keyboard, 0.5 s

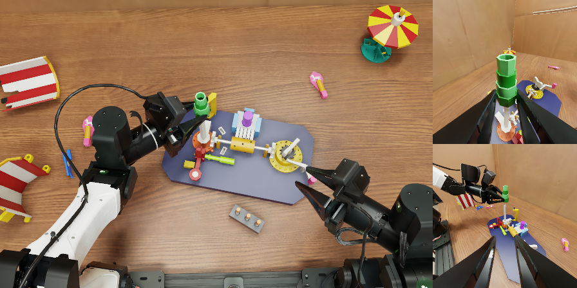R 159 633 156, -73 30 61, 64 1 77, 30. L -40 677 305, 81 18 55, 56 0 -83, 32. Camera 886, 0 94 33, 100 0 0

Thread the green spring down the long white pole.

R> x1 L> a1 f10 s3 x32
